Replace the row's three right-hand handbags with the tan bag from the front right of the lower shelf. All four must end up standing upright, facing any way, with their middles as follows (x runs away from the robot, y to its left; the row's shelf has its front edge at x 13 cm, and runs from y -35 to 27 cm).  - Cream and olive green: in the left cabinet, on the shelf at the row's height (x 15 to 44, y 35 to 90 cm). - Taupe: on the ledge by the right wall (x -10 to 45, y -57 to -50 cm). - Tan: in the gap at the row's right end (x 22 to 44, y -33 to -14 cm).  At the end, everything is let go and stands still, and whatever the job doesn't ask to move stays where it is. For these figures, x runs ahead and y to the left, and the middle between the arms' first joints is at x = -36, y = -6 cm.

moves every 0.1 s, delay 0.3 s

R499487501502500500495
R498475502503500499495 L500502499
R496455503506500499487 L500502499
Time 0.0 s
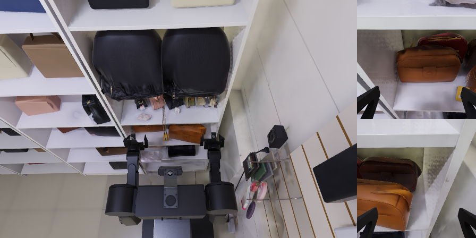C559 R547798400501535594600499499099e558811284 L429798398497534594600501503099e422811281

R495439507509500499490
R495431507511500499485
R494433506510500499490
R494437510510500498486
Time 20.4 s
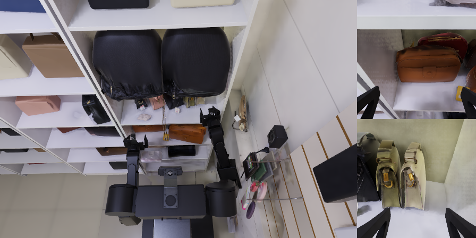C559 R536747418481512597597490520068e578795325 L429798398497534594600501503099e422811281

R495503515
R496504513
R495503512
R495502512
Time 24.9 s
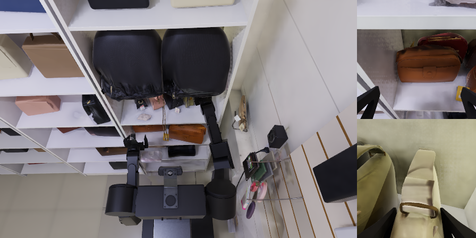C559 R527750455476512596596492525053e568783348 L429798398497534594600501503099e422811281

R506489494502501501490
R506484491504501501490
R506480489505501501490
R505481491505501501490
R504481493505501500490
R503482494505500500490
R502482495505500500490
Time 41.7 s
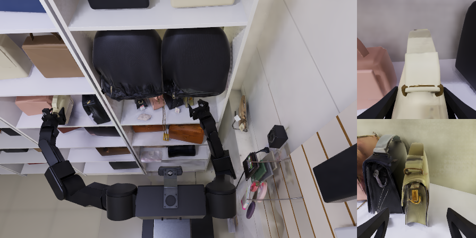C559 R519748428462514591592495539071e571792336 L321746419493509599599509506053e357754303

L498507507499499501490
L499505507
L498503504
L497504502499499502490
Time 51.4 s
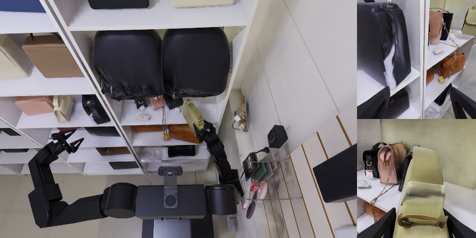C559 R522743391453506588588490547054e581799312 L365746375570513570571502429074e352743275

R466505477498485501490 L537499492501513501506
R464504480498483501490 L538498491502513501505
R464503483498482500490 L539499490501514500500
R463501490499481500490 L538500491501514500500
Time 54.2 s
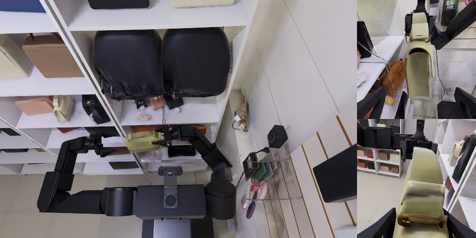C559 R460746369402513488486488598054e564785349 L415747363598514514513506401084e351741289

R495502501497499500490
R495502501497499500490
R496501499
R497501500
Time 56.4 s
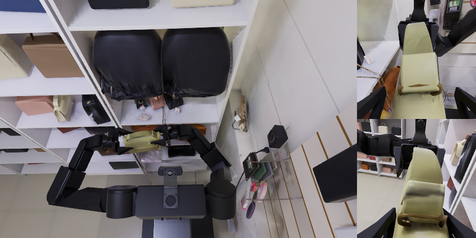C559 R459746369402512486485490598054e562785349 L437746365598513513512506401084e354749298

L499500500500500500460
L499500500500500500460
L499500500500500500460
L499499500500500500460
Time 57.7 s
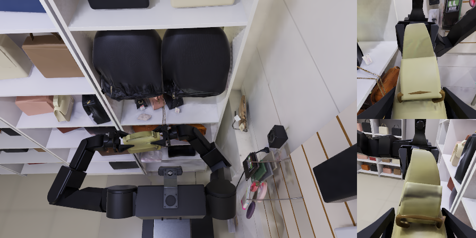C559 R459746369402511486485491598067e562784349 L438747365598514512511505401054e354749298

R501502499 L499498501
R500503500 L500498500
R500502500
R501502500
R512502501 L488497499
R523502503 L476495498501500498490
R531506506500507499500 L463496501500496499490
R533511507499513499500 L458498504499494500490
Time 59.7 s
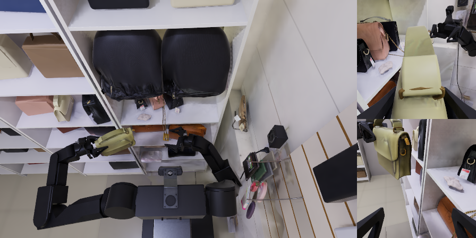C559 R481756374405513530530496595084e577796324 L401744362590510542542506409054e352742272

R515511497498510500500 L470499501501487498490
R516511496498511500500 L469501501500486499490
R523513500499517499500 L465501503500482499490
R515510495498510501500 L476500500501488499490
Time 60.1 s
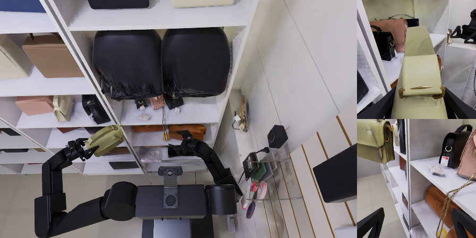C559 R488761375413515547547499588084e577801312 L388744363580510560559506420053e355746263

R514512492498509501500 L478501500501489499490
R522513498499514500500 L472502504500484501490
R526522492497515500500 L467499504501480500490
R525524490497514500500 L471500503501481500490
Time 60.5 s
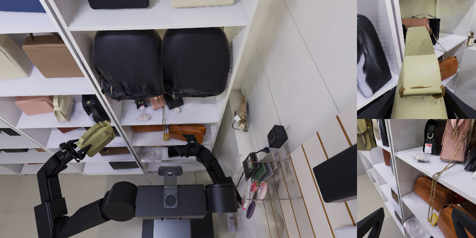C559 R495767376423518561562499578084e578803300 L377744364567509574574505433053e358750258

R526521491497514500500 L475499503501483500490
R525521490497513499500 L475497504501483500490
R524521489497512500500 L475495505502482501490
R525521490497512500500 L476493505502483501490
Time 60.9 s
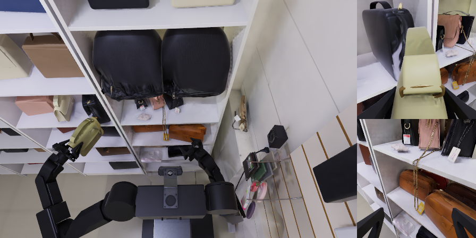C559 R506775375438520576577500563084e578804285 L363745366544510589590504456053e362756254

R526522490497512499500 L479493510502484501490
R526523490497511499500 L480494517502484502490
R526525490497512499500e488494464 L489495526502489500490
R527526491496512499500e485495466 L498499532501494501490
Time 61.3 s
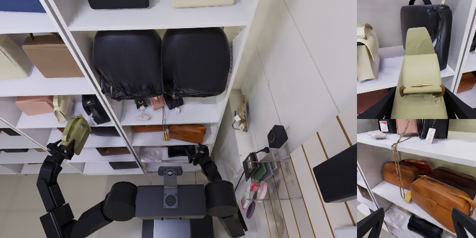C559 R517784372453524585587501549084e577803270 L350745369517511598598504482053e365761253

R527529491495513501500 L502498537500496502490
R528530492495513499500 L502495539500497502490e487493533
R527532490494512499500 L501491538501498503490e488492534
R527531491496512499500 L500493538501498502490
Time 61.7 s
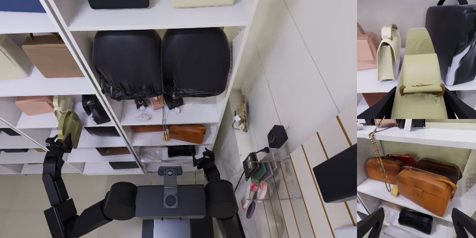C559 R527791369467525591594501534084e573801257 L343746378499509600600503501053e364764260

R528532490495513498500 L499496538499498502490
R527533489494512499500 L498496537499497502490
R522527491496510500500 L497495537500497503490
R521525492496509499500 L498494537500497503490
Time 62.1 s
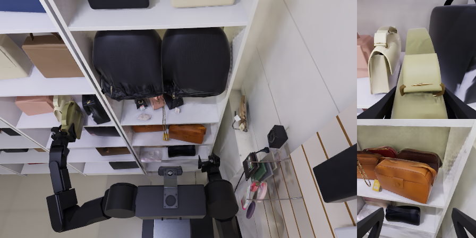C559 R538800366484529594599501517084e570798248 L343746393495508600600502505053e360762272

R511517494497506499500 L497494536499497503490
R504511496497502499500 L496493535500497502490
R501506497 L495493521501497502490
R501505498 L496495518
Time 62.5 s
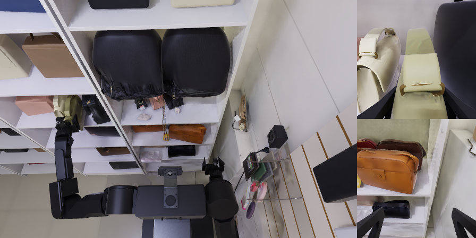C559 R546808364496532595600500504084e566797244 L343747408490509599600503509053e357759285

R501505498 L498500521499498501490
R501505498 L499499524500498500490
R501504498 L502500515
R501503498 L500504509500499500490
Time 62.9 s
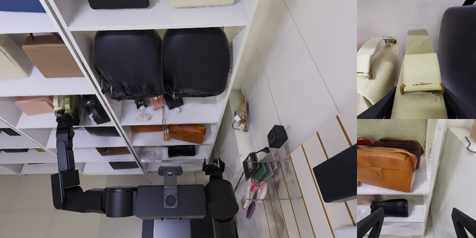C559 R547809364497533594600500503084e565797243 L341745417487509599599505513053e357758294

L500507508
L501508509499499500490
L502506508
L503506505
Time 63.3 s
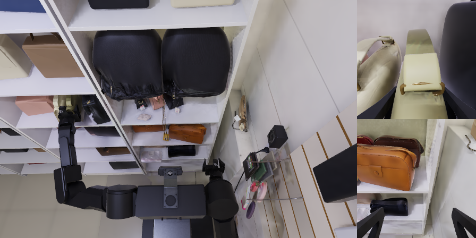C559 R547810363497533594600500503084e565797243 L340746422485509598599505514053e358758300

L503509503
L503512503
L503513502498500500490
L503513501497500500490
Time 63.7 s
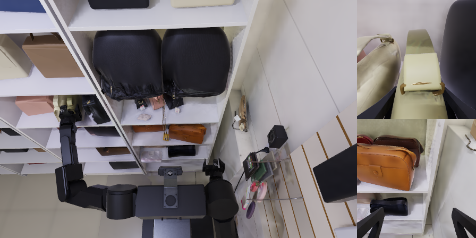C559 R547810363498534594600500503084e565797243 L340748424484509598599505515053e359759302

L503511502
L503510502
L503510502
L503511501
L503511501
L502508501
L502507501
L502507501
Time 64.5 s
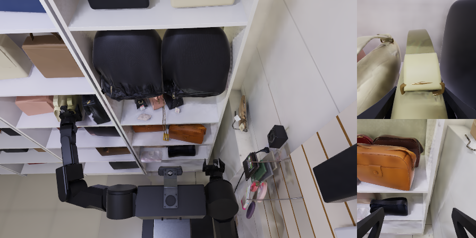C559 R547810363498534594600500503084e565797243 L340748424484508598599505515053e359760302

L502507501499500499522
L502507501499500499523
L502506501499501499520
hold
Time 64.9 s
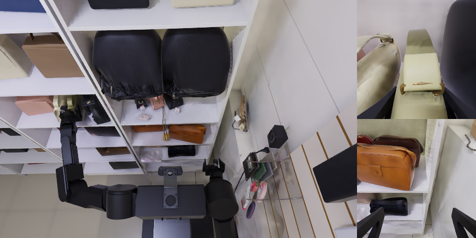C559 R547810363498534594600500503084e565797243 L340748424484508598599505516054e359760302

L497498499
L498497499
L498497499
L499498499
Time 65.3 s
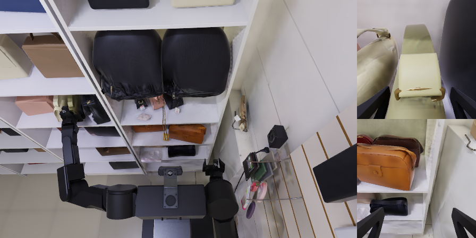C559 R547810363498534594600500503084e565797243 L341750425485509598599504515074e359761302

L498498499
L500498487
L502498475
L505493465
L508484464502501502500
L511484463502501502500
L516488464502503501500
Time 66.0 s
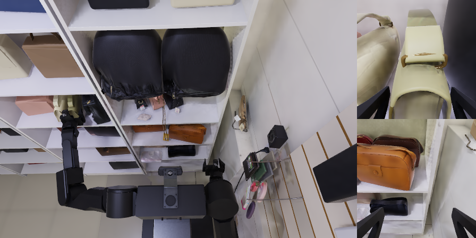C559 R547810363498534594600500503084e565797243 L341754419484512598599504516074e359761296

L514490476502503501500
L519494481502504500500
L526497480502505499500
L529503478501506498500
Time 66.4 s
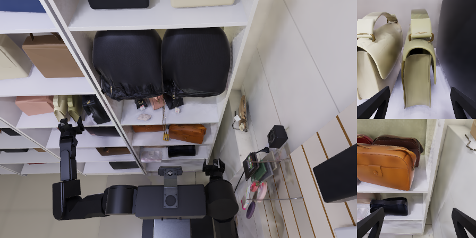C559 R547810363498534594600500503084e565797243 L344754405484513598599504515074e358761282

L533510481501506497500
L533511483501506498500
L534511484501506498500
L533512488500505499494e512518489
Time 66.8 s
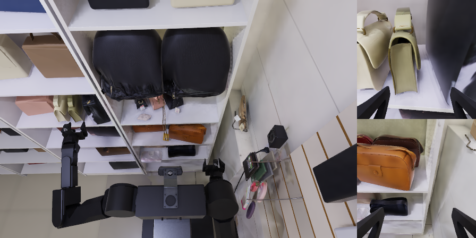C559 R547810363498534594600500503084e565797243 L352755397490513599599504509074e360763274

L534514491500505500494
L534513494501505500500
L534518496500505501494
L537521498500505501494
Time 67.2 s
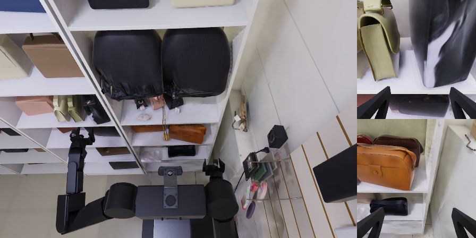C559 R547810363498534594600500503084e565797243 L363761393497515599600503503070e363767269

L535521498500504501500
L536520498500505501493
L536519499500505502493
L534518499499504501500
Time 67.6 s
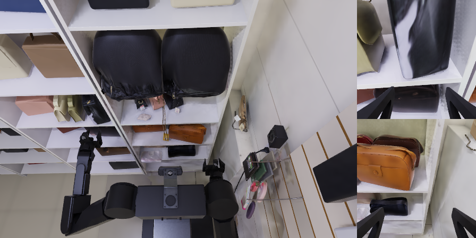C559 R547810363498534594600500503084e565797243 L374768392501516599600507497062e366772268

L535517499500504500494
L536515500501505502494
L535514501501505501500
L534514501501504501494e516520505
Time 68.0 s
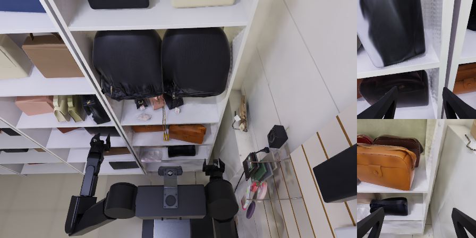C559 R547810363498534594600500503084e565797243 L385777392505519598599512492053e369776269

L535514501501504501494e518521505
L535514501501504499500
L535514501501504501493
L535514501501504502493
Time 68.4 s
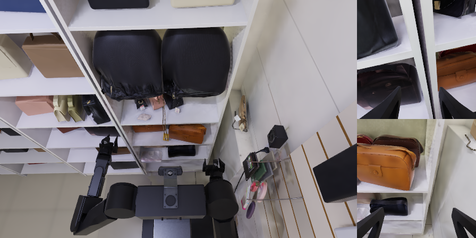C559 R547810363498534594600500503084e565797243 L397785392509521597598517487044e373781270

L534514501500504500500
L533515502500504500496
L532516503500503501500
L523512503
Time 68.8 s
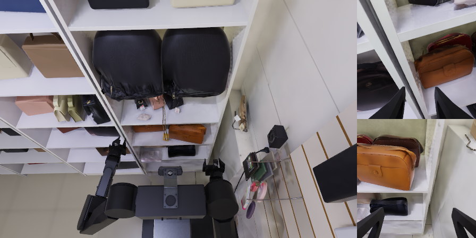C559 R547810363498534594600500503084e565797243 L409794392513523596596521482035e378787272

L523513502500502500495
L525515503501502502495
L534520502499503501493
L535521502498504501495
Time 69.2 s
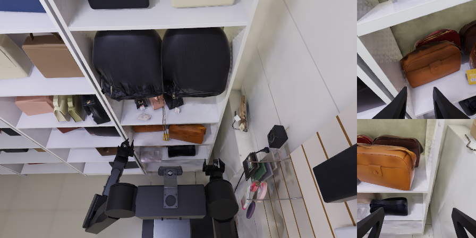C559 R547810363498534594600500503084e565797243 L419800392517524596594524477030e382791274

L533519503499504501493
L531519504500503501500
L534520503499503501493
L533520503499503501495
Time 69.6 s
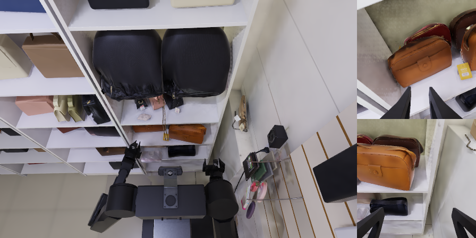C559 R547810363498534594600500503084e565797243 L430808392520526594592528473021e387795277

L533519504500503501495
L532520504499503502500
L534520504499505501500
L533519506500506502500
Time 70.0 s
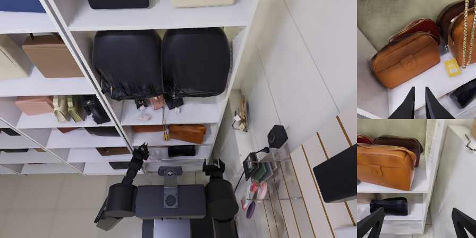C559 R547810363498534594600500503084e565797243 L442816393523528593589532468012e393799280

L533520507499506503500
L534520507499507502500
L534519508500508502500
L532521509501509503500
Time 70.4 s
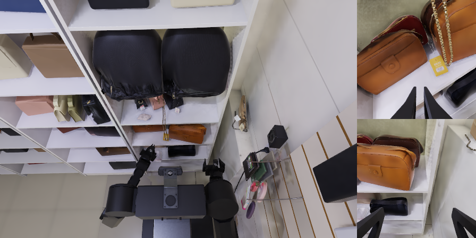C559 R547810363498534594600500503084e565797243 L453825394528531591585536461009e399803285

L532521511501510503492
L531520511500510504492
L521511509500506502500
L518508508500505501500
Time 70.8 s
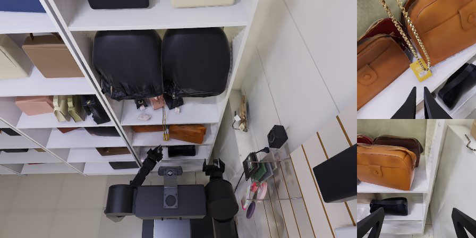C559 R547810363498534594600500503084e565797243 L465833396538532587577541451005e403804291

L519509507501506501500
L521508508501506501500
L518506507500505501500
L513502505501503500500
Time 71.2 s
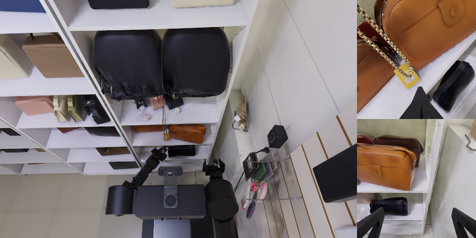C559 R547810363498534594600500503084e565797243 L472840398546534582570544443000e405805298

L511500506501503500500
L513501505501503500500
L513499507501503500500
L514500505
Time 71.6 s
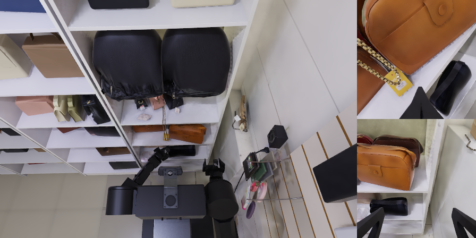C559 R547810363498534594600500503084e565797243 L476843399550535579565545439000e407804303

L513499505501503500500
L514500505501503500500
L511498505
L509496505
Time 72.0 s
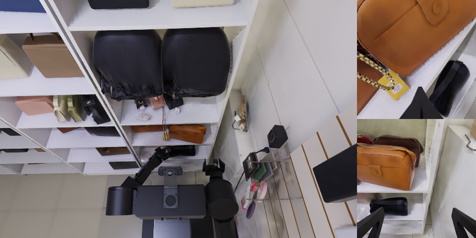C559 R547810363498534594600500503084e565797243 L478845400552536577562546437000e408804305

L508495503
L507495503
L507494503
L507494503
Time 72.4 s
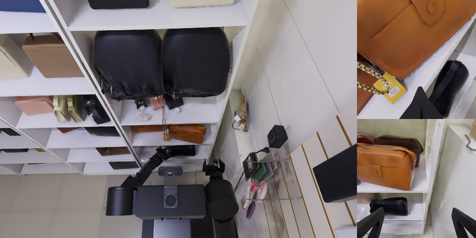C559 R547810363498534594600500503084e565797243 L480846401553537577561547436000e408804306

L506495503
L504496502
L502498501
hold
hold
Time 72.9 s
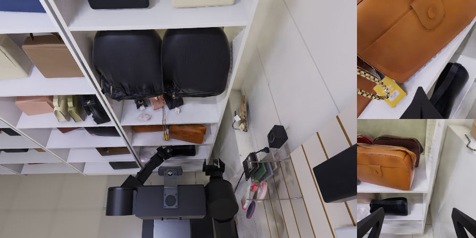C559 R547810363498534594600500503084e565797243 L481845401553536577561547436000e409804307

L493500509501503501500
L486500518502506502500
L473501529502506504500
L463506530502505506500
L458510530501504507500
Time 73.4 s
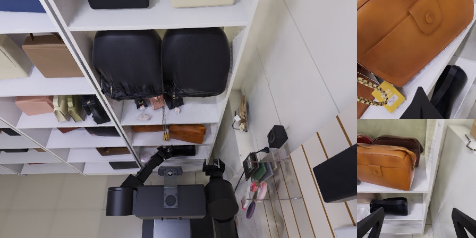C559 R547810363498534594600500503084e565797243 L483844403557534575559547434000e409804309

L461512527500505506500
L471509531501503505500
L478509534500500505500
L488508532498499503500
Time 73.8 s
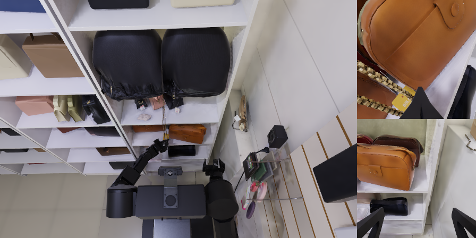C559 R547810363498534594600500503084e565797243 L476843414564532569550551430000e406798321

L500507530
L510506524
L511507520
L511509508
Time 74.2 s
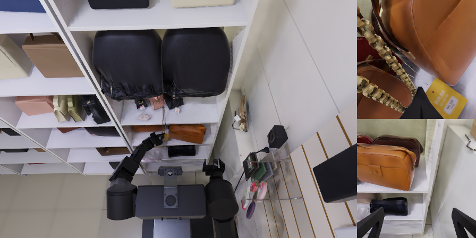C559 R547810363498534594600500503084e565797243 L469843427564534569546554430000e407792332

L513510499
L514508489496504497500
L513508482493508494500
L512508478491510495500
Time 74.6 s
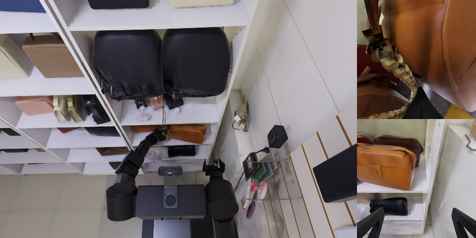C559 R547810363498534594600500503084e565797243 L475843434564534569546554430000e414789341

L512507476490511494500
L509506476489510495500
L505507478489509496500
L506505479490510496500
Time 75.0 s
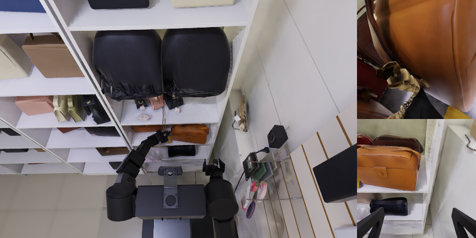C559 R547810363498534594600500503084e565797243 L482844428575534557541544420000e415789342

L505505480490509497500
L506504481490508497500
L510504480489509497500
L500497485491506497500
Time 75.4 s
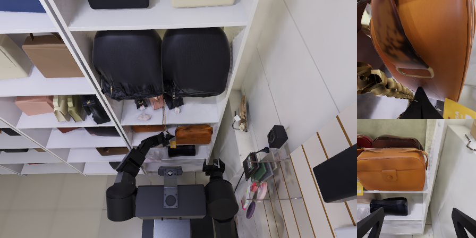C559 R547810363498534594600500503084e565797243 L488845419585535539530529409000e416787344

L493489490493502495500
L487481494495500495525
L480479499496498496525
L480479502497497497540
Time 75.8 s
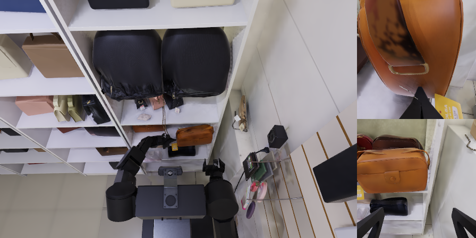C559 R547810363498534594600500503084e565797243 L490845411590535524520514403000e416785346

L483482501496497498540
L488481500496498497540
L489482501496498497540
L488490502498497499535
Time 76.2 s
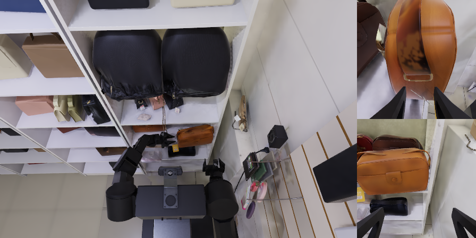C559 R547810363498534594600500503084e565797243 L488837410592532522521506402043e411786343

L487498501500497500520
L487502499500498500507
L488502500
L487501501
